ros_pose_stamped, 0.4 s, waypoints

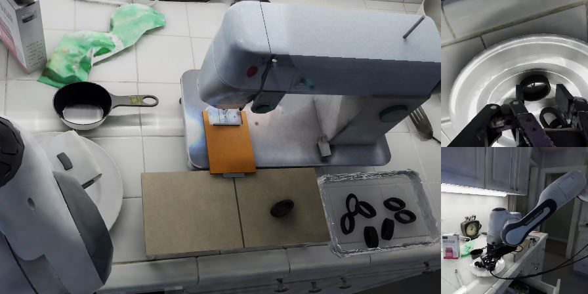R 669 269 31, 17 -4 -98, 25 97 0, 42. Camera 457 198 709, 41 -27 -87, -12 -96 25
pose: {position: {x: 0.6687, y: 0.2686, z: 0.0308}, orientation: {x: 0.125, y: 0.988, z: -0.010, w: 0.087}}
gripper: {position: 0.0417}

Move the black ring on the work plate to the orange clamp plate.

pose: {position: {x: 0.6676, y: 0.2681, z: 0.0332}, orientation: {x: 0.128, y: 0.988, z: -0.010, w: 0.085}}
gripper: {position: 0.0471}
